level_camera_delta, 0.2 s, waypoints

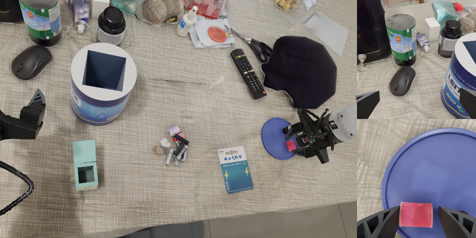R 591 672 214, 0 100 0, -37 0 93, 37. L -124 484 199, 14 59 80, 99 0 -17, 90. Camera 704, 30 89 33, 95 -32 0

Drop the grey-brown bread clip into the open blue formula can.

R499496501500500500499
